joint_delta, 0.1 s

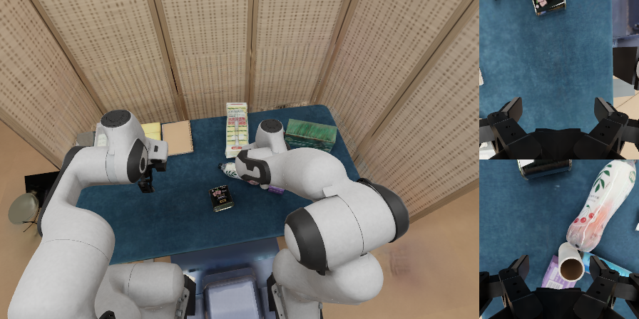R joints -17 -7 32 -148 7 143 -131, 426 -143 159, 0 2 -100, 100 8 1, 72. L joints 1 -40 0 -152 0 113 45, 339 254 322, 2 0 -100, -100 0 -2, 85. Camera -90 -18 1133, 52 -3 -85, -5 -100 1

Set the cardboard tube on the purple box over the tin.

R489511494510480495515499
